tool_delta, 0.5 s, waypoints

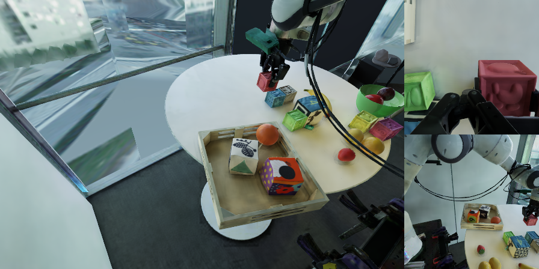R 252 394 659, -3 100 0, -33 -1 94, 50. Camera 518, 0 72 69, 100 0 0

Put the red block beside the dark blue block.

R498504510501496499460
